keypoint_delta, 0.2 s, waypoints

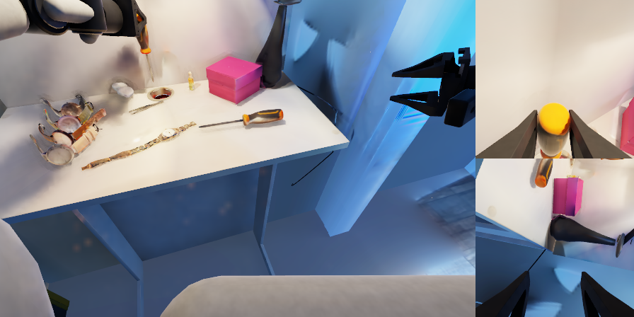R 307 224 412, -79 33 52, -28 -94 19, 44. L -226 159 592, 21 31 93, 98 -2 -22, 27. Base. Camera 348, 0 72 70, 100 0 0

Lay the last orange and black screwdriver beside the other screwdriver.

R500500500501504499498496501 L499500500490502501509501497 B500500500
